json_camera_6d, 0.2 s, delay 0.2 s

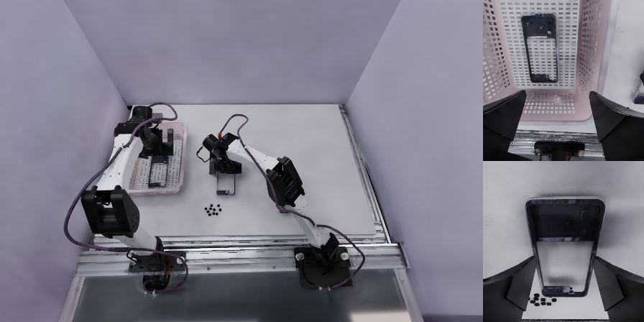R -66 58 1050, -1 28 96, 100 -1 2, 80. L -320 -24 937, -3 10 99, 100 -5 4, 91. Camera 961, 1 -52 -85
{"right": {"position": [-0.066, 0.058, 1.050], "rotation": [-0.016, -0.959, 0.284, 1.000, -0.012, 0.016], "gripper": 0.080}, "left": {"position": [-0.320, -0.024, 0.937], "rotation": [-0.056, -0.994, 0.097, 0.998, -0.052, 0.040], "gripper": 0.091}}

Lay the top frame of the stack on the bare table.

{"right": {"position": [-0.068, 0.067, 1.059], "rotation": [-0.019, -0.959, 0.282, 1.000, -0.013, 0.024], "gripper": 0.066}, "left": {"position": [-0.320, -0.024, 0.937], "rotation": [-0.056, -0.994, 0.098, 0.998, -0.052, 0.040], "gripper": 0.091}}
